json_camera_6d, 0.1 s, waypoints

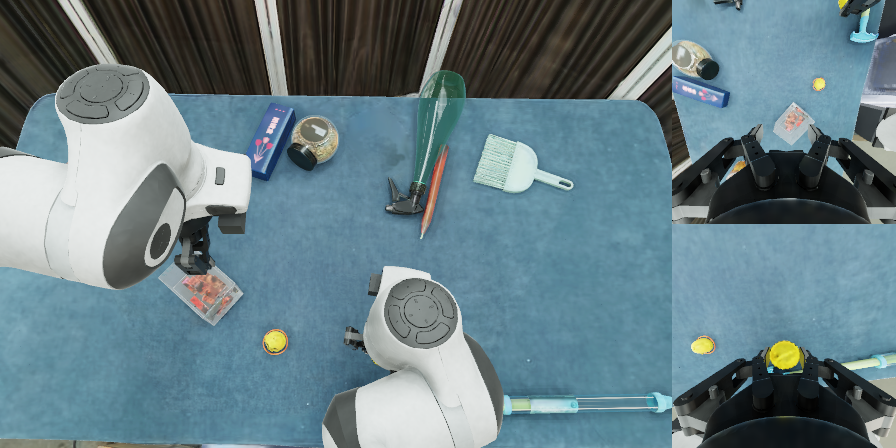R 79 201 737, 0 36 93, 98 16 -6, 45. L -183 18 660, -1 37 93, 1 93 -37, 70. Camera 844, 1 -36 -93
{"right": {"position": [0.079, 0.201, 0.737], "rotation": [0.173, -0.918, 0.357, 0.985, 0.162, -0.061], "gripper": 0.045}, "left": {"position": [-0.183, 0.018, 0.660], "rotation": [1.000, -0.004, 0.010, 0.007, 0.929, -0.369], "gripper": 0.070}}

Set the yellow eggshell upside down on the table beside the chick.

{"right": {"position": [0.079, 0.202, 0.731], "rotation": [0.172, -0.918, 0.359, 0.985, 0.164, -0.052], "gripper": 0.005}, "left": {"position": [-0.183, 0.018, 0.660], "rotation": [1.000, -0.003, 0.007, 0.005, 0.930, -0.368], "gripper": 0.070}}
